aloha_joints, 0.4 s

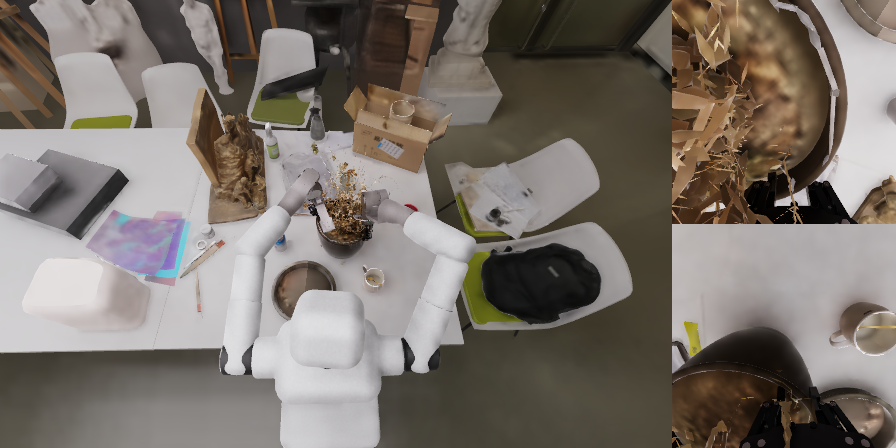R joints 120 22 -135 -79 -131 -27 -62, 481 -145 198, 3 5 -100, -99 -12 -4, 26. L joints -101 -3 127 -33 -20 -39 -63, 599 28 182, 15 -8 -99, -33 94 -13, 30. Camera -113 -5 1343, 49 -2 -87, -2 -100 1
[-1.757, -0.050, 2.218, -0.581, -0.354, -0.687, -1.107, 0.43, 2.101, 0.382, -2.365, -1.387, -2.289, -0.473, -1.090, 0.37]

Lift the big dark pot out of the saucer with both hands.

[-1.750, -0.063, 2.209, -0.565, -0.369, -0.696, -1.102, 0.00, 2.070, 0.386, -2.351, -1.404, -2.288, -0.487, -1.101, 0.00]
